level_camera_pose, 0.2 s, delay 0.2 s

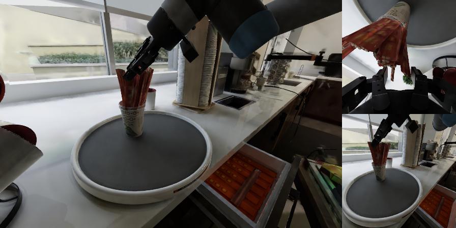R -104 49 377, -69 70 18, 6 30 -95, 42. Camera 309, 2 41 91, 100 -4 0
R474512344431570518506530405042

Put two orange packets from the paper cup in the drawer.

R474513345431570518506530405042
